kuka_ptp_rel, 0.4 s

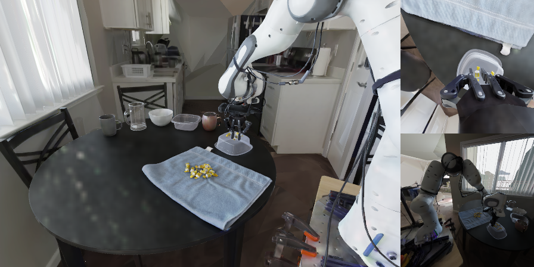R joints -11 31 -19 -115 16 142 46, 525 -299 77, -1 1 -100, 100 9 -1, 31. Camera 150 561 496, 52 -76 -40, -82 -57 1

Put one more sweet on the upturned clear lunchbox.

PTP_REL {A1 0.05, A2 -0.32, A3 -0.01, A4 -0.13, A5 -0.17, A6 -0.18, A7 0.15}
GRIP(30.1)
